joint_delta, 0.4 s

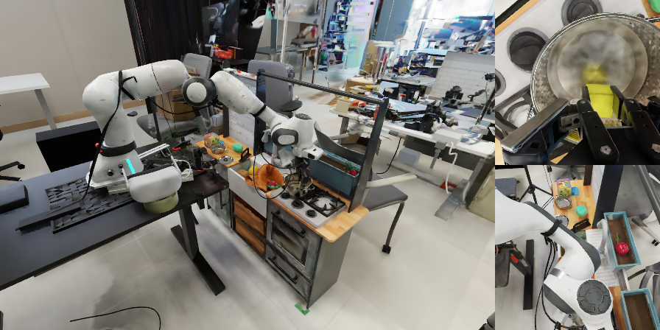R joints -22 78 -15 -55 19 136 -8, 669 -399 179, 7 -5 -100, 50 87 -1, 30. Camera -124 -1055 890, 50 69 -52, 81 -59 0

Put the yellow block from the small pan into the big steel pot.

R500500500501499500500475
